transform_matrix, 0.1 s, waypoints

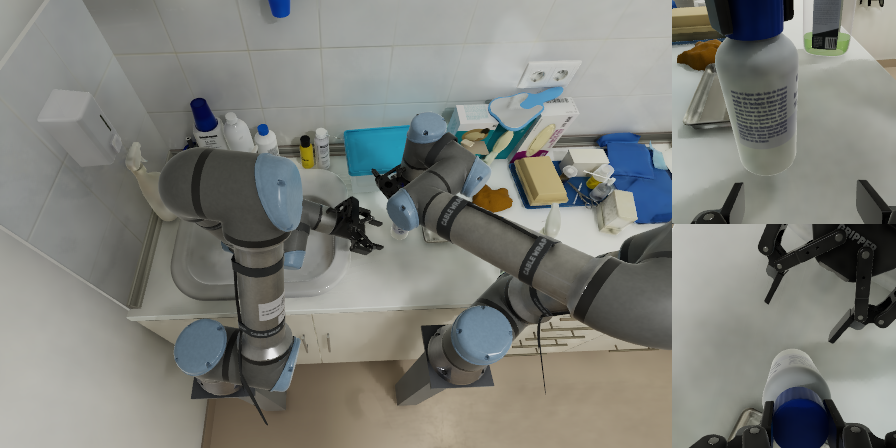R 359 -192 166, 0 0 -100, 88 47 0, 37. L 338 -134 61, -5 -87 -49, -100 7 -3, 78. Camera -195 12 1015, 52 -1 -85, -4 -100 -1
right matrix: -0.474 0.880 -0.003 0.359 0.880 0.474 0.002 -0.192 0.003 -0.002 -1.000 0.166; gripper: 0.037
left matrix: -0.058 -0.997 -0.046 0.338 -0.486 0.069 -0.871 -0.134 0.872 -0.029 -0.488 0.061; gripper: 0.078

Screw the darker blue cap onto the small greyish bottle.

right matrix: -0.654 0.757 -0.002 0.375 0.757 0.654 -0.001 -0.169 0.000 -0.003 -1.000 0.168; gripper: 0.000
left matrix: -0.069 -0.997 -0.036 0.326 -0.489 0.065 -0.870 -0.108 0.869 -0.042 -0.492 0.061
